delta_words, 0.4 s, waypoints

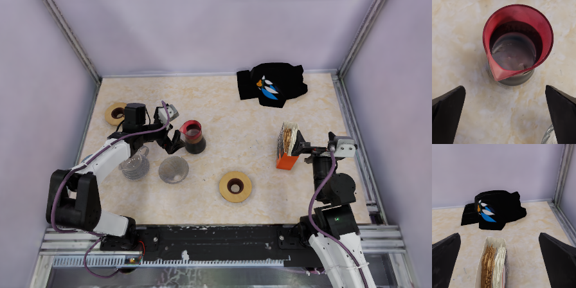R 265 670 401, 5 -19 98, 100 7 -3, 91. L -179 833 508, 71 52 48, 57 -3 -82, 91. Camera 955, -3 87 49, 100 4 0

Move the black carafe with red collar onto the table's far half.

L right 14 up 5 away 1 tipaway 1 cw 4 tipright 1 open 1
